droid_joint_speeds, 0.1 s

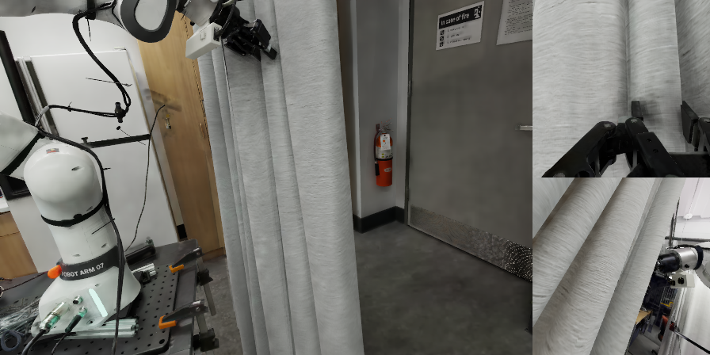R joints 26 -45 -16 -147 6 157 -22, 495 94 553, 73 35 -59, -45 89 -2, 37. Camera 323 -622 469, 16 94 -31, 97 -21 -15

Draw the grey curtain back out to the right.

[-0.02, 0.02, 0.02, 0.05, -0.02, -0.08, 0.01, 0.58]
